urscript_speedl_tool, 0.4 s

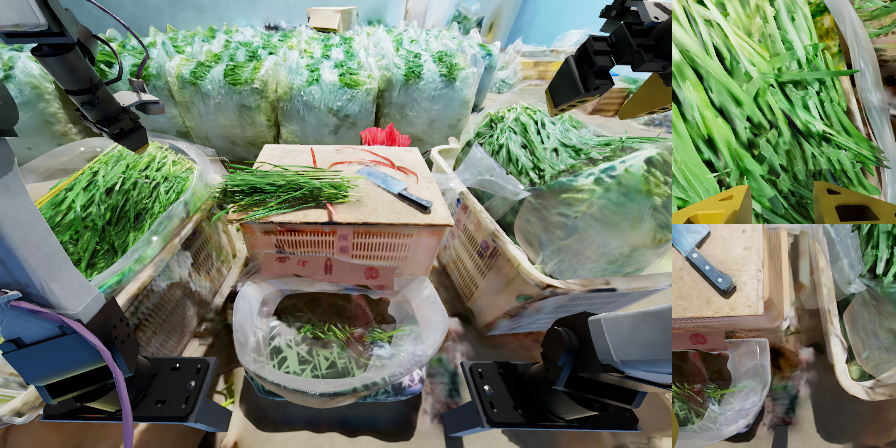R 357 106 343, 0 88 47, 100 2 -2, 93. L -446 238 492, -7 96 26, 88 18 -44, 22. Camera 801, 0 69 72, 100 -1 0

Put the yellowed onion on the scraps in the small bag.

speedl(in_tool([0.000, 0.000, 0.000, 0.00, 0.00, 0.00]), a=5) # right
rq_move(0) # right
speedl(in_tool([-0.071, -0.128, 0.009, 0.11, 0.00, -0.40]), a=5) # left
rq_move(196) # left
